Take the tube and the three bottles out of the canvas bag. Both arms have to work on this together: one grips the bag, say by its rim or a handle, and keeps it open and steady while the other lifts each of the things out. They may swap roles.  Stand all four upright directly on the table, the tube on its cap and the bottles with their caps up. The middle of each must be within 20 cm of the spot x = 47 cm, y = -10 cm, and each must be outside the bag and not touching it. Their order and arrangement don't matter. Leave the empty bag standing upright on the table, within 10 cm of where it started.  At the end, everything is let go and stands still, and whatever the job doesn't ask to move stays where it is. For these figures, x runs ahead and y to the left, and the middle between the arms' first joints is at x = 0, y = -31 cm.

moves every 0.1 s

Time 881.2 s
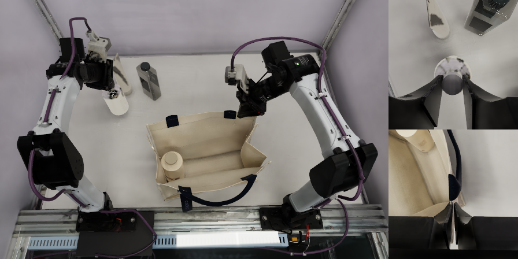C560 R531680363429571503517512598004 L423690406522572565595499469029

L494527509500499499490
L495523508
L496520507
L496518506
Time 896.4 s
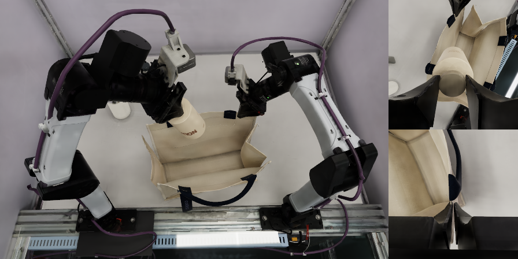C560 R531680363429571503517512598004 L491634342568564536547500412039

L498500499
hold
L500502501
L500502501
L500502501
R500500499 L493502509499496501490
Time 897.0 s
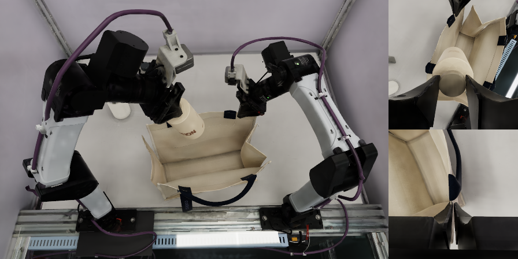C560 R531680363429571503517512598004 L491634342568564536547500412039

R500500498 L486502517499493501490
R501500498 L476502527500488501490
R501500497501500500496 L470502532500486501490
R501500497 L470502530500487501490
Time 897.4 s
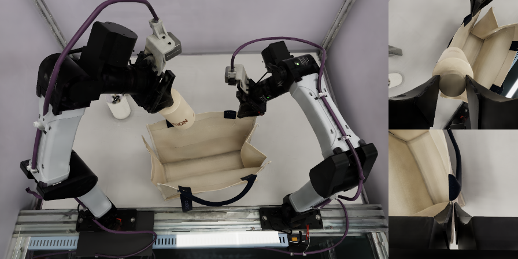C560 R531680363429571503517512598004 L483634351562564545559499419039

R501499496 L469501529501488501490
R501499497 L470500528501489500490
R501499497 L470501528501489500490
R501499497 L479500519501493500490
